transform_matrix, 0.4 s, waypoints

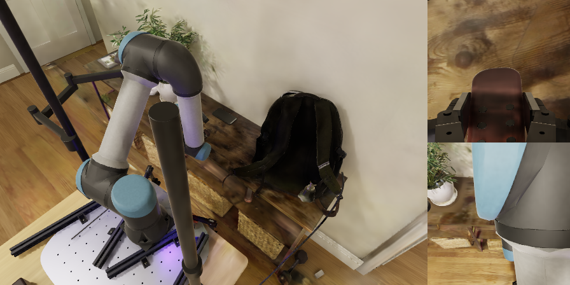R 516 196 399, 51 -3 -86, -28 -95 -14, 41. Camera -146 -414 1378, 50 41 -76, 63 -78 0
matrix: 0.811 -0.281 0.513 0.516 -0.312 -0.950 -0.027 0.196 0.494 -0.138 -0.858 0.399; gripper: 0.041

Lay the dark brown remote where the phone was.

matrix: 0.708 -0.363 0.606 0.564 -0.307 -0.931 -0.199 0.184 0.636 -0.045 -0.770 0.389; gripper: 0.001
